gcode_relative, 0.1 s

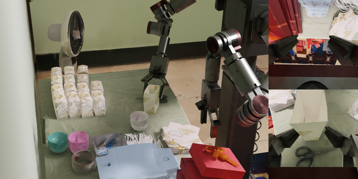R 394 -37 57, 36 61 -70, 86 -51 0, 68. L 315 476 192, -2 2 -100, 2 -100 -2, 83. Camera 883 1752 1149, -19 -85 -49, -98 22 0

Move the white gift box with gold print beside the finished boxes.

T1 G91 G1 X0.3 Y-0.1 Z0.0 A0.0 B0.0 C0.0 S61.8
